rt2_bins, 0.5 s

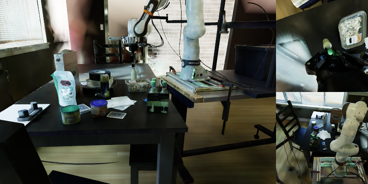R 371 -226 157, 0 0 -100, 41 91 0, 26. Camera 649 1162 402, -21 -93 -32, -98 22 0

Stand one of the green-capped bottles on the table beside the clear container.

0 128 128 128 128 128 128 127
